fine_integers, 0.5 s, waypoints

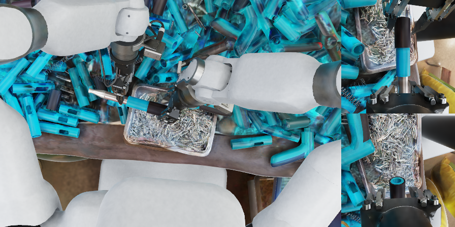R 307 14 116, -9 40 -91, -97 17 17, 50. L 326 122 117, -46 9 -88, -87 16 47, 21. Camera 115 -30 1260, 16 1 -99, 9 -100 0
30685,1362,11633,-18226,22587,5620,4999,32596,12168,11684,17827,-21368,-5320,2130

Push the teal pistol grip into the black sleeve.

31498,-853,14385,-17059,23345,5544,5008,33054,14445,11586,17854,-21365,-5331,0
